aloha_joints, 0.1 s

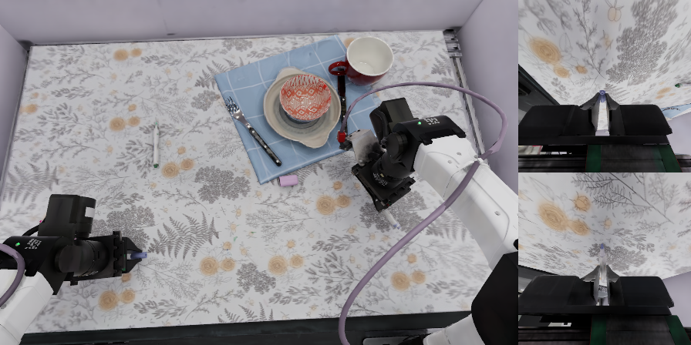R joints 8 108 78 -63 -3 -24, 297 -265 52, -5 3 -100, 54 -84 -5, 11. L joints -4 76 43 -53 1 -98, 211 249 45, 7 -3 -100, 100 6 7, 11. Camera 146 1 746, 32 -2 -95, -4 -100 0
[-0.076, 1.325, 0.750, -0.932, 0.026, -1.702, 0.12, 0.147, 1.887, 1.359, -1.094, -0.049, -0.419, 0.12]

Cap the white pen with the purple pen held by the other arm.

[-0.101, 1.258, 0.783, -0.910, 0.072, -1.613, 0.00, 0.242, 1.855, 1.428, -1.233, -0.173, -0.340, 0.00]
